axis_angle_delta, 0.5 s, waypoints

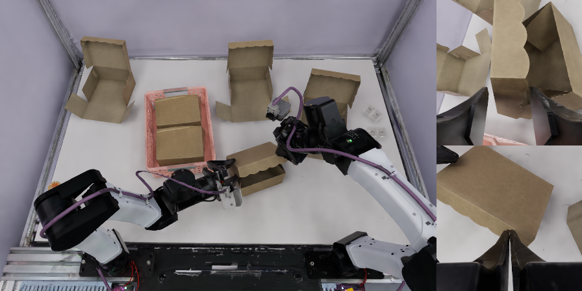R 255 -128 188, 43 58 -69, 79 -61 -2, 2. L 231 -12 121, 48 -87 -15, -66 -25 -71, 43. Camera -175 11 956, 50 2 -87, 1 -100 -2

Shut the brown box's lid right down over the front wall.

right position: 1.8 0.9 -4.2; rotation: -0.82 -0.22 -0.53 0.1; gripper: 0.2
left position: -1.5 4.6 0.1; rotation: -0.47 0.70 0.54 13.1; gripper: 4.4
